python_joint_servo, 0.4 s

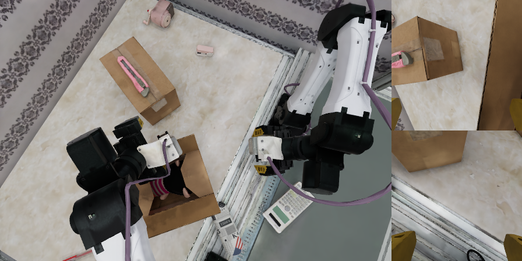R joints 104 57 49 -74 36 70, 59 -128 164, 55 24 -80, 49 -87 7, 76. L joints -33 106 109 -65 23 90, 321 -6 250, 14 -56 -82, -71 52 -48, 92. Camera 171 6 767, 11 -17 -98, -89 -46 -2
right.servo_j([1.807, 1.001, 0.860, -1.289, 0.628, 1.219])
right.gripper.move(0.076)
left.servo_j([-0.577, 1.845, 1.909, -1.137, 0.394, 1.578])
left.gripper.move(0.092)

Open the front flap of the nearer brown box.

right.servo_j([2.073, 1.103, 0.885, -1.361, 0.589, 1.414])
right.gripper.move(0.083)
left.servo_j([-0.588, 1.819, 1.917, -1.103, 0.358, 1.557])
left.gripper.move(0.093)
